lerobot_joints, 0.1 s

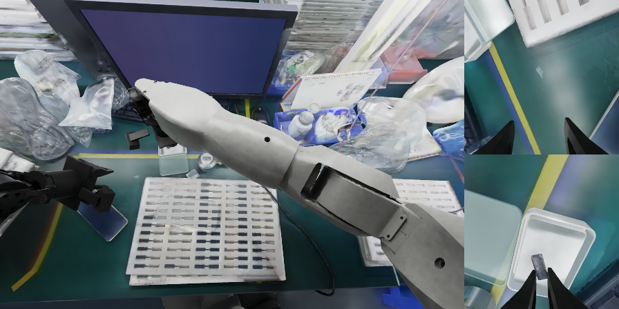R joints -32 -19 51 76 52 -35 85, 571 -44 44, -1 0 -100, 100 8 -1, 10. L joints 33 53 -65 -104 -32 1 50, 498 142 91, 24 -36 -90, -66 62 -42, 43. Torso joints -240. Base. Camera 264 -91 597, 34 -19 -92, -36 -93 6
{"right_j1.pos": -31.8, "right_j2.pos": -18.7, "right_j3.pos": 50.6, "right_j4.pos": 76.1, "right_j5.pos": 51.8, "right_j6.pos": -34.8, "right_j7.pos": 85.0, "right_grip.pos": 11, "left_j1.pos": 32.6, "left_j2.pos": 53.0, "left_j3.pos": -65.2, "left_j4.pos": -103.8, "left_j5.pos": -32.3, "left_j6.pos": 1.3, "left_j7.pos": 50.0, "left_grip.pos": 48, "t1.pos": -240.0, "forward.pos": 0.0, "left.pos": 0.0, "turn_left.pos": 0.0}

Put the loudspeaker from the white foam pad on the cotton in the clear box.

{"right_j1.pos": -31.8, "right_j2.pos": -18.7, "right_j3.pos": 50.6, "right_j4.pos": 75.9, "right_j5.pos": 51.8, "right_j6.pos": -34.8, "right_j7.pos": 84.4, "right_grip.pos": 6, "left_j1.pos": 32.6, "left_j2.pos": 53.0, "left_j3.pos": -65.2, "left_j4.pos": -103.8, "left_j5.pos": -32.3, "left_j6.pos": 1.3, "left_j7.pos": 50.0, "left_grip.pos": 48, "t1.pos": -240.0, "forward.pos": 0.0, "left.pos": 0.0, "turn_left.pos": 0.0}
